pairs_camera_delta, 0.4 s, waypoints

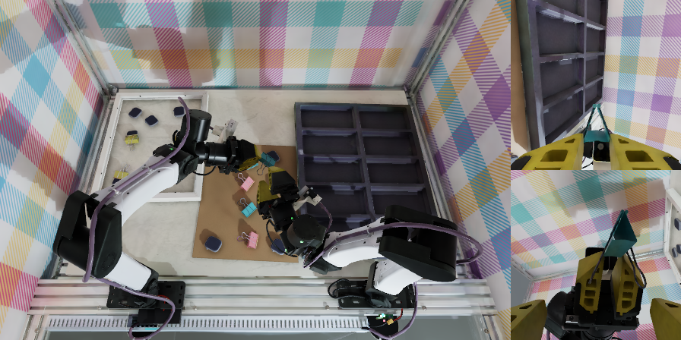R 30 20 837, -36 -85 39, -30 49 82, 68. L 1 -32 875, 91 7 41, 39 -49 -78, 17. Camera 960, -1 -51 -86

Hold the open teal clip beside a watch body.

R: position x=-5 y=-3 z=-3 rotation rx=+0.0 ry=-1.5 rz=-0.1 grip=-1 | L: position x=+5 y=-11 z=-13 rotation rx=-0.4 ry=+3.2 rz=-0.8 grip=-15
